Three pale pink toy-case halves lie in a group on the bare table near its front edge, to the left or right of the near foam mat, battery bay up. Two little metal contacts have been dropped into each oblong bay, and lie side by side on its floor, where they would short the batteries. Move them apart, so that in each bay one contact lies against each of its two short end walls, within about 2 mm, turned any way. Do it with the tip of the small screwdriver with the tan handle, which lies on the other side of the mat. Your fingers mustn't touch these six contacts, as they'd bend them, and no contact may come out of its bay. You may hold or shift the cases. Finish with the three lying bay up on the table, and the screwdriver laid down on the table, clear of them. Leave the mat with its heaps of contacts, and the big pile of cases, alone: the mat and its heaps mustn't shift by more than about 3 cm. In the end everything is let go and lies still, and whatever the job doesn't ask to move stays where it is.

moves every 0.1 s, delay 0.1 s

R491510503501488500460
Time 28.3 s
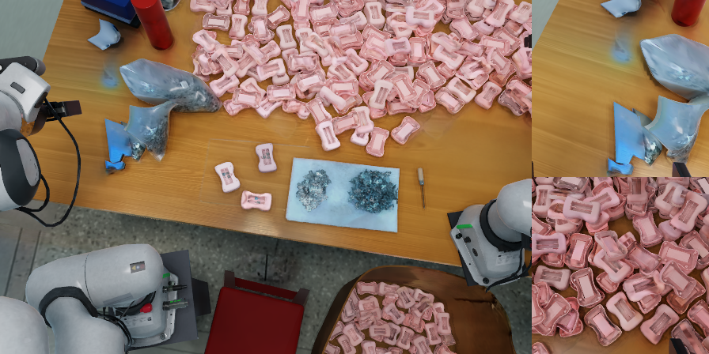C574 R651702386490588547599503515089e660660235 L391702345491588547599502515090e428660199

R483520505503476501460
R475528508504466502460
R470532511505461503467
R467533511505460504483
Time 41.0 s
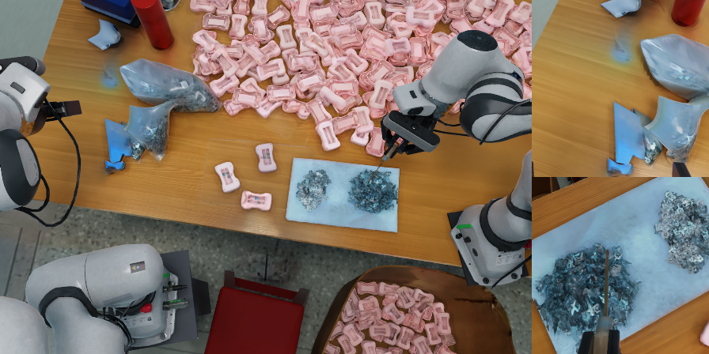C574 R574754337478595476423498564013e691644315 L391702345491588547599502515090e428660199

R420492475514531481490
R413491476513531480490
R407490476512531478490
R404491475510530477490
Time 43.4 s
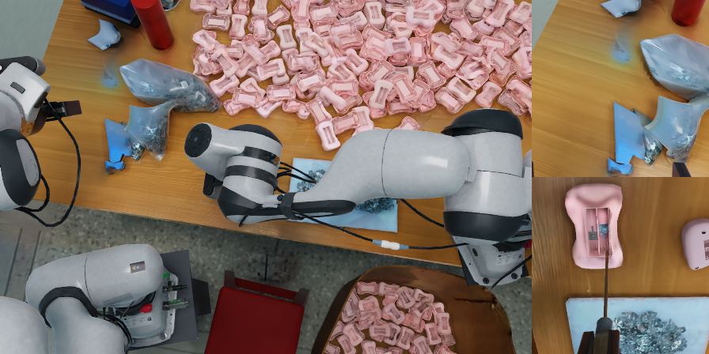C574 R502767317538593496512499599013e587664297 L391702345491588547599502515090e428660199

R498499495
hold
R501502501
R502501503
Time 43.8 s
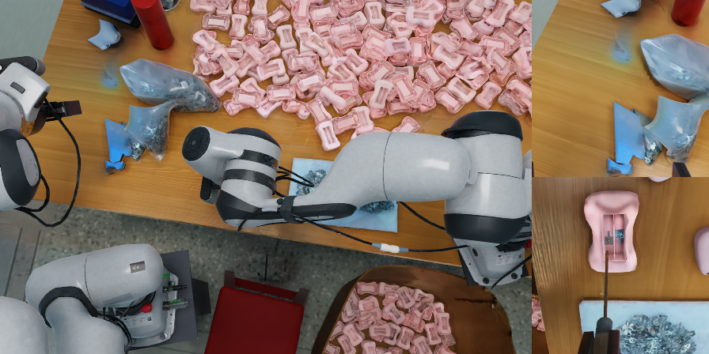C574 R501767315537593496511500599013e586664296 L391702345491588547599502515090e428660199

R501501504
R501500503
hold
hold
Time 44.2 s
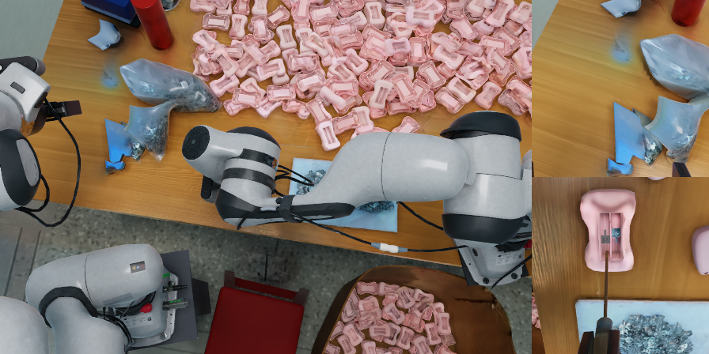C574 R501767316538592496510500599013e586664296 L391702345491588547599502515090e428660199

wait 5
R495501502
R490503504501500501490
R484504505501500502490
R481505507502500503490
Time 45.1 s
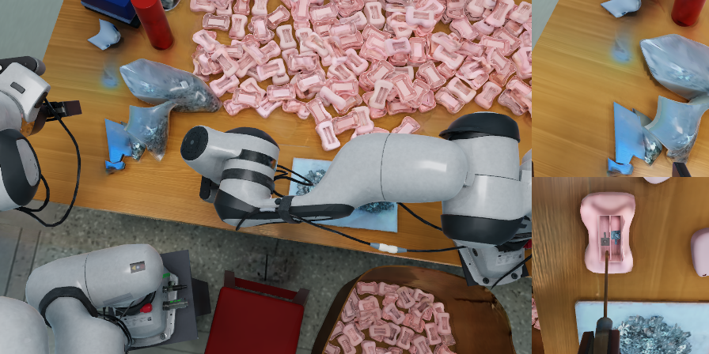C574 R500767316537593497510499600013e586665296 L391702345491588547599502515090e428660199

R485505506
R490504505
R493508504500500500490
R494513504
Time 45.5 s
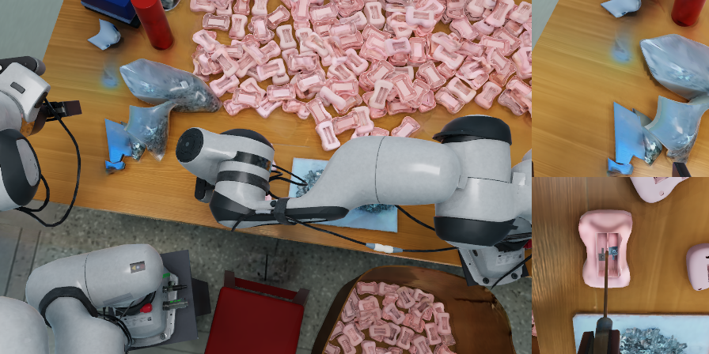C574 R497768317536593499509498600013e584668296 L391702345491588547599502515090e428660199

R495515503501500499490
R496515503
R497513503
R498511503500500499490
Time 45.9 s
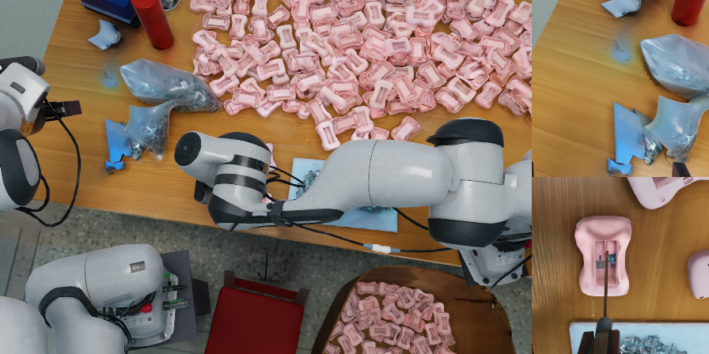C574 R497772318538593500509497600013e582671296 L391702345491588547599502515090e428660199

R497507502
R497504502
R497503502
R498503502
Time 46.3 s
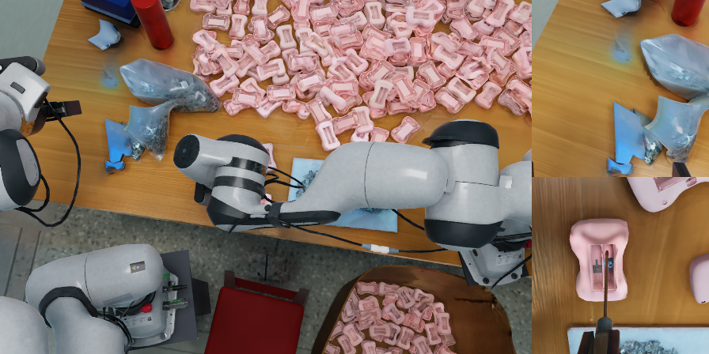C574 R497773318538592500508497600013e581672296 L391702345491588547599502515090e428660199

R498503502
R498502502
R498502502
R499502502
R499502502
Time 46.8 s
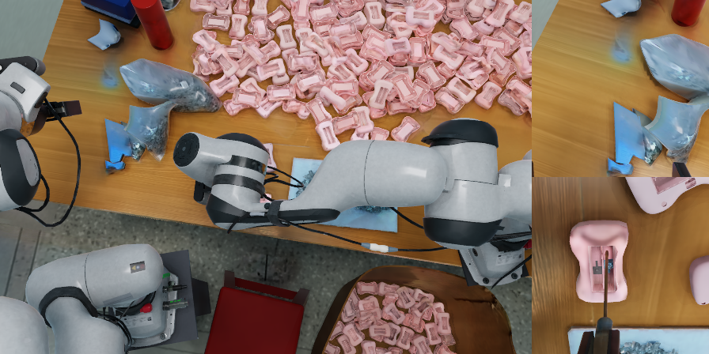C574 R496773318538592499509498600013e581672297 L391702345491588547599502515090e428660199

R500502501
R500502501
R500502501
R500502501
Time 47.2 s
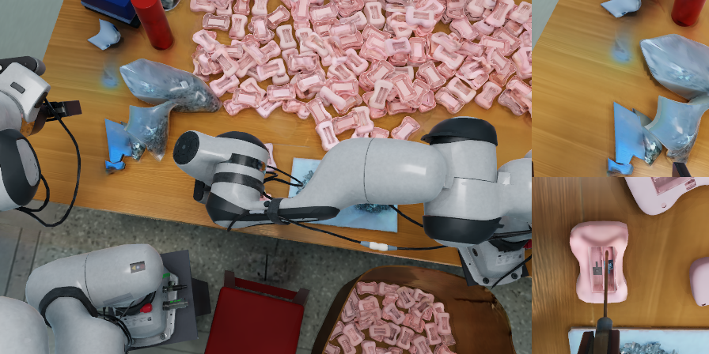C574 R496773318538592499509498600013e581672297 L391702345491588547599502515090e428660199

R500502501
R500502501
R500502501
R505498501501501498490
R511493500502500496490
R516492500502500494490
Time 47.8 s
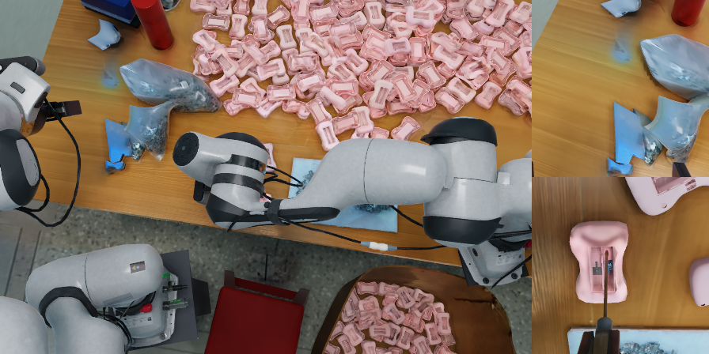C574 R497773318539592499508497600013e581672297 L391702345491588547599502515090e428660199

R520492499502500492490
R515492499502500494490
R509493499501500497490
R504493499
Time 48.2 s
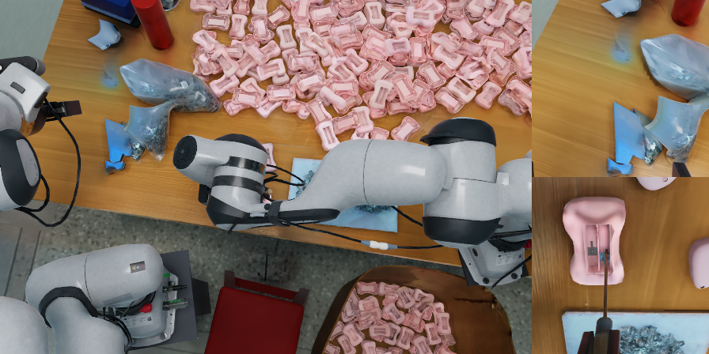C574 R501773318544590500507496600013e581673297 L391702345491588547599502515090e428660199

R503493499
R503493499
R503493499
R503493499
R502493499
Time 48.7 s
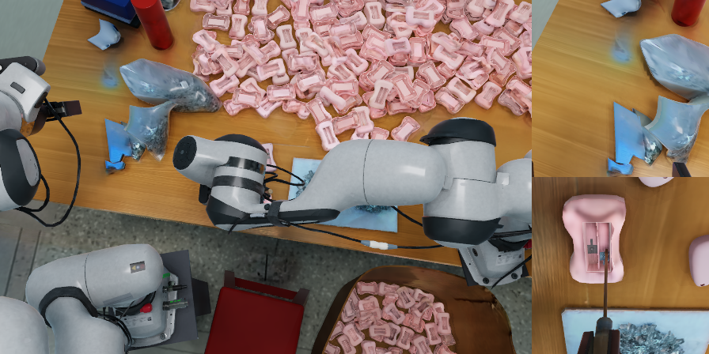C574 R501773318545589500507496600013e581673297 L391702345491588547599502515090e428660199

R502494499
R502495500
R502496500
R502497500
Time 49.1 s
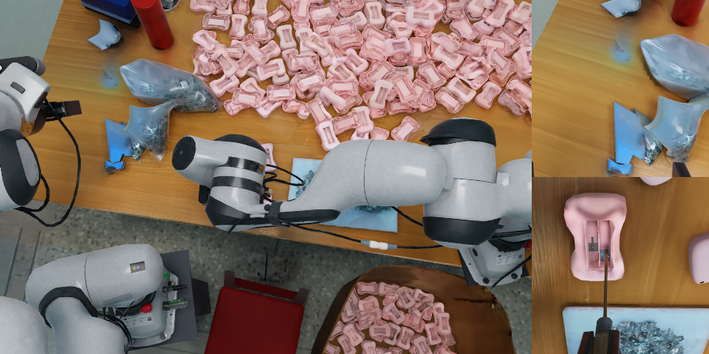C574 R501772318545589501507496600013e581673297 L391702345491588547599502515090e428660199

R502498500
R503499501
R503500501
R503501500
